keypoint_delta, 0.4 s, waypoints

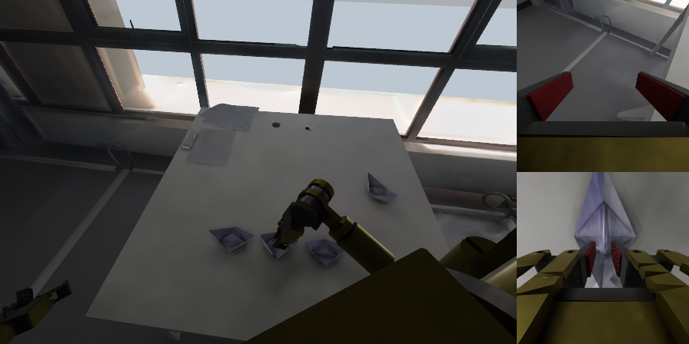R 69 791 434, -24 96 15, -13 12 -98, 23. L -624 778 263, -32 68 66, 91 1 43, 83. Base. Head -24 46. Camera 845, 0 71 70, 100 0 0

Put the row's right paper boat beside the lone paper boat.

R501496499501500504500501495 L500500500 B500500500 E500500
